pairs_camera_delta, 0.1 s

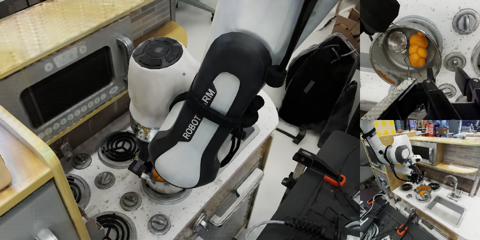R -56 102 754, -7 57 82, -55 66 -51, 36. Camera 804, 0 -71 -70

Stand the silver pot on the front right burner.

position x=+26 y=-17 z=-24 rotation rx=-5.0 ry=+0.7 rz=+3.0 grip=-1
